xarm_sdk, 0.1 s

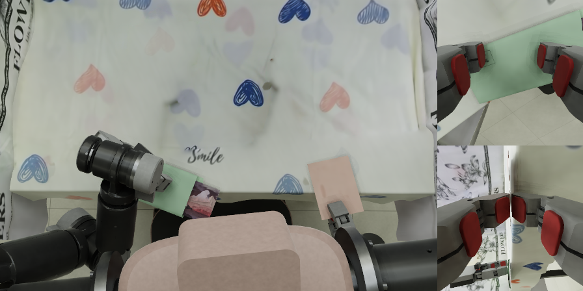R 141 -271 8, 98 16 -8, -8 0 -100, 8. L 270 165 22, 9 -9 -99, -75 -66 -1, 90. Camera 81 16 1173, 19 -2 -98, -11 -99 0
right.set_servo_cartesian([140.6, -270.6, 7.6, -94.4, 0.4, -81.0])
right.set_gripper_position(65)
left.set_servo_cartesian([269.6, 164.6, 21.7, -179.6, -7.0, -48.4])
left.set_gripper_position(719)

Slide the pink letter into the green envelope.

right.set_servo_cartesian([140.7, -271.4, 7.2, -94.4, 0.2, -80.9])
right.set_gripper_position(36)
left.set_servo_cartesian([269.4, 164.5, 21.6, -179.6, -7.0, -48.3])
left.set_gripper_position(716)
